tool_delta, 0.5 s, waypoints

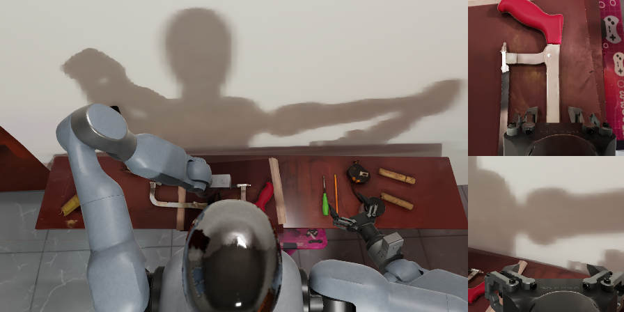R 364 1059 348, -31 38 87, 94 0 34, 103. L -31 1247 381, 22 98 -1, -2 -1 -100, 50. Camera 1269, 2 91 42, 100 -2 0

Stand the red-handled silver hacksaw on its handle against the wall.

R500500500500500500501 L500500513500500500501
